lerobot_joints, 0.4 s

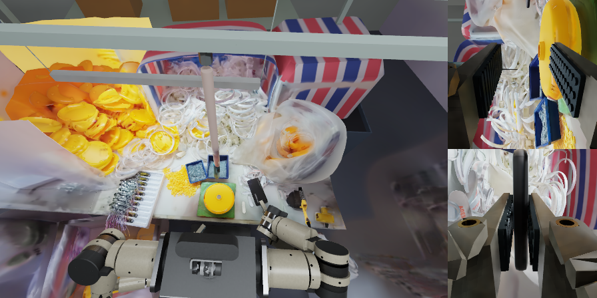R joints -61 123 35 100 49 -134 -48, 307 -248 75, 88 48 4, -6 4 100, 9. L joints -41 -77 158 -97 152 48 -27, 151 84 96, 82 -57 0, 0 0 -100, 34. Camera 33 -43 1219, 48 3 -88, 6 -100 0
{"right_j1.pos": -61.1, "right_j2.pos": 122.8, "right_j3.pos": 34.6, "right_j4.pos": 100.0, "right_j5.pos": 49.0, "right_j6.pos": -134.1, "right_j7.pos": -47.9, "right_grip.pos": 11, "left_j1.pos": -41.3, "left_j2.pos": -76.7, "left_j3.pos": 158.2, "left_j4.pos": -97.4, "left_j5.pos": 152.0, "left_j6.pos": 47.7, "left_j7.pos": -27.0, "left_grip.pos": 45}

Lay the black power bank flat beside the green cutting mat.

{"right_j1.pos": -48.2, "right_j2.pos": 122.9, "right_j3.pos": 55.9, "right_j4.pos": 97.4, "right_j5.pos": 20.8, "right_j6.pos": -131.8, "right_j7.pos": -76.6, "right_grip.pos": 0, "left_j1.pos": -40.5, "left_j2.pos": -77.2, "left_j3.pos": 157.1, "left_j4.pos": -97.7, "left_j5.pos": 153.4, "left_j6.pos": 46.9, "left_j7.pos": -28.0, "left_grip.pos": 46}
